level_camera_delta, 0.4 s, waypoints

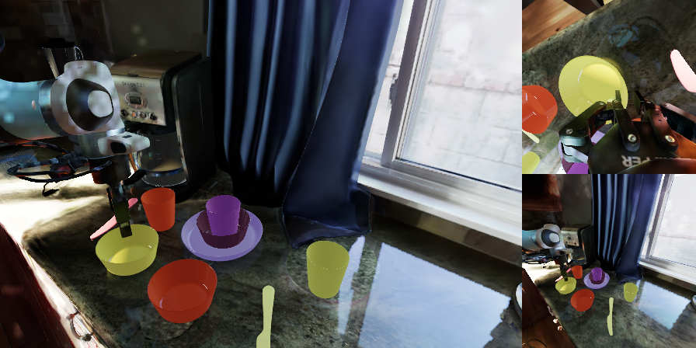R -292 439 565, 13 97 -22, -47 25 84, 26. Camera 481, 1 47 88, 100 -1 0

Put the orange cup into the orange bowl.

R520404515518490512499
